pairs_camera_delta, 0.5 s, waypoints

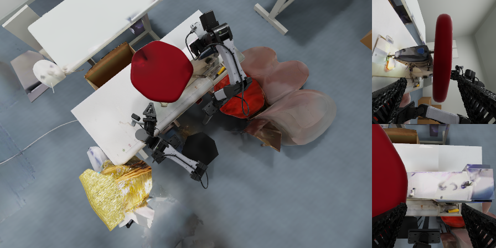R 69 -425 945, -31 -20 93, 75 -66 11, 94. L -186 -89 950, 6 -96 26, 12 -25 -96, 94. Camera 1175, 1 -17 -99

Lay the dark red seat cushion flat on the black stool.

L: position x=+12 y=-4 z=-16 rotation rx=+4.5 ry=+1.0 rz=+4.3
